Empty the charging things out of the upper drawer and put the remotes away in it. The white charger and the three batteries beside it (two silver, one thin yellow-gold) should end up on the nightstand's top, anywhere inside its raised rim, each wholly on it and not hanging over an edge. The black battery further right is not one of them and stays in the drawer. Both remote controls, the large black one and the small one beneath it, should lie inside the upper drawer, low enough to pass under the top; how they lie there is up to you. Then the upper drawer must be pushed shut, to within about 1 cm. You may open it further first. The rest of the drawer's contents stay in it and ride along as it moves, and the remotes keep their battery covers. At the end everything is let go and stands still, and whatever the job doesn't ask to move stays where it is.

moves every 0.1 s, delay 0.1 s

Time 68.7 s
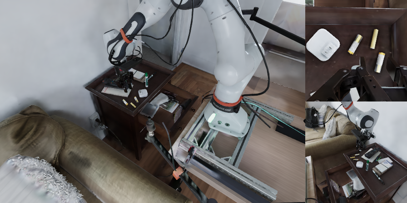C546 R460683458520595476446490417049e537548441

R462459566516477518513
R466466558514480516518
R470471549512482513510
R476480536509487510510
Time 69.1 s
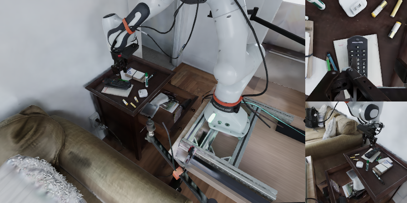C546 R451671475506600493465495407070e541544440

R480486527507490507500
R484492518505493505500
R487496513504494503500
R489498509503496502500
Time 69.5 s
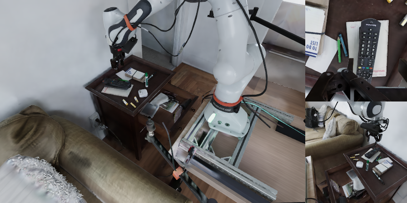C546 R448667481501600497472498404073e543543440

R491500507502497501500
R492500506
R492501506
R493501506
